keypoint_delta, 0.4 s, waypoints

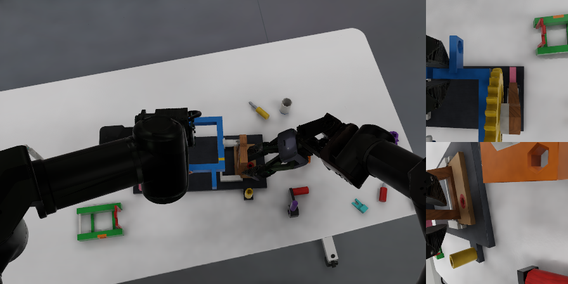R 80 1053 345, -78 61 -13, 3 -17 -98, 26. L -83 946 307, 0 100 0, -4 0 100, 14. Camera 1099, 0 93 37, 100 0 0

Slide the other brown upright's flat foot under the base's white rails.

R541467508500501505501500496 L500500500500500486499500514
